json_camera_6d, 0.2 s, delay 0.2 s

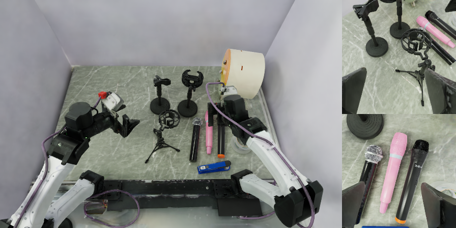R 212 11 904, -11 -30 95, 99 -11 9, 85. L -152 -1 762, 71 -43 56, 68 64 -36, 85. Camera 961, 2 -52 -86
{"right": {"position": [0.212, 0.011, 0.904], "rotation": [-0.078, -0.948, -0.308, 0.990, -0.110, 0.085], "gripper": 0.085}, "left": {"position": [-0.152, -0.001, 0.762], "rotation": [0.207, -0.632, -0.747, 0.677, 0.643, -0.358], "gripper": 0.085}}

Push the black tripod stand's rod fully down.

{"right": {"position": [0.212, 0.011, 0.904], "rotation": [-0.078, -0.948, -0.307, 0.990, -0.110, 0.086], "gripper": 0.086}, "left": {"position": [-0.152, 0.001, 0.764], "rotation": [0.210, -0.636, -0.742, 0.678, 0.642, -0.358], "gripper": 0.086}}
